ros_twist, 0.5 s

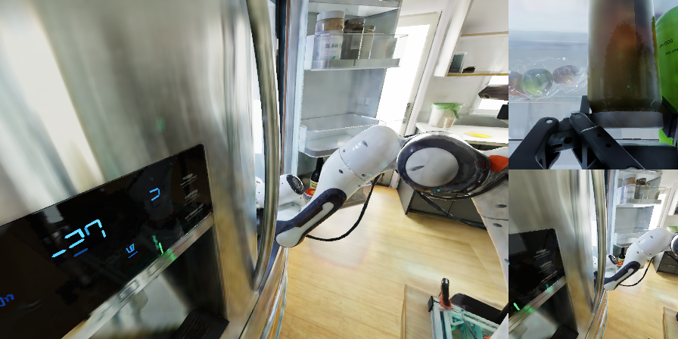R 806 0 111, 83 15 -54, -19 98 -1, 63. Camera 322 455 607, 52 -74 -43, -82 -57 -3

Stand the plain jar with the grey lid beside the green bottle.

twist: {linear: {x: 0.001, y: 0.000, z: 0.001}, angular: {x: -0.01, y: 0.00, z: 0.00}}
gripper: {position: 0.076}
